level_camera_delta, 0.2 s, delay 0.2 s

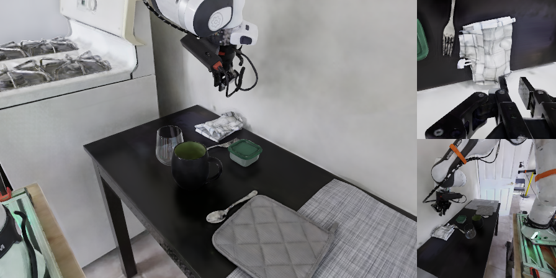R 40 308 801, -1 93 36, -60 -30 74, 22. Camera 507, 1 54 84, 100 -2 0

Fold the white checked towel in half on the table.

done
